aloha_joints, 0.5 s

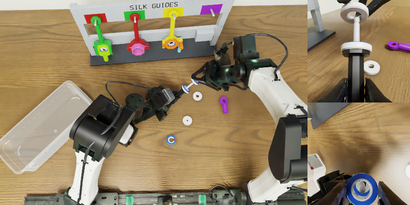R joints 4 104 71 -36 -39 24, 389 -120 119, 23 64 -73, -17 -72 -68, 33. L joints -30 126 37 77 31 8, 350 -47 58, 48 -86 -20, -88 -48 -2, 15. Camera 43 39 904, 32 -1 -95, -2 -100 0
[-0.519, 2.194, 0.643, 1.345, 0.541, 0.134, 0.16, 0.066, 1.813, 1.235, -0.626, -0.675, 0.420, 0.35]

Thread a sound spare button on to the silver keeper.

[-0.519, 2.194, 0.643, 1.345, 0.541, 0.134, 0.00, 0.073, 1.805, 1.215, -0.610, -0.670, 0.430, 0.00]
